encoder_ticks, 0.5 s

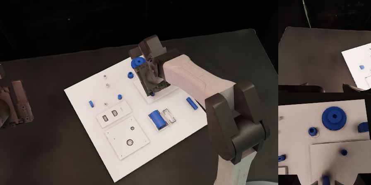R joints 13 110 80 -36 0 -1, 401 -154 44, 39 9 -91, 24 -97 1, 35. L joints -1 72 71 -40 -1 0, 339 245 218, 75 0 -66, -1 -100 -1, 72. Camera -4 -3 809, 47 -12 -87, -25 -97 0
2201,3299,2962,1634,2048,2042,35,2035,2868,2856,1592,2038,2048,72

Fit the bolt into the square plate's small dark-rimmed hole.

2201,3302,2962,1635,2047,2039,34,2035,2868,2858,1592,2038,2048,72
